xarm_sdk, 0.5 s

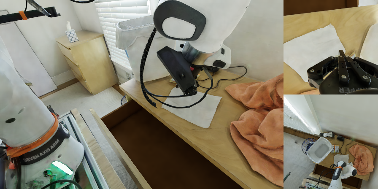R 475 -83 94, 8 44 -90, 19 88 44, 0. Camera 120 -385 423, 40 68 -61, 79 -60 -15
arm.set_servo_cartesian([474.9, -83.3, 94.4, 153.7, -0.8, 167.9])
arm.set_gripper_position(4)

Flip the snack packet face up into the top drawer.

arm.set_servo_cartesian([538.3, -83.2, 51.0, 155.1, 0.0, 176.2])
arm.set_gripper_position(5)
